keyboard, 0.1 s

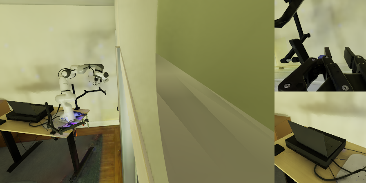R -537 708 2051, -43 41 81, 12 -86 50, 28. Camera 1154, 0 41 91, 100 0 0

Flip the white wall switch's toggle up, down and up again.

> d22 f8 s21 i2 e6 l2
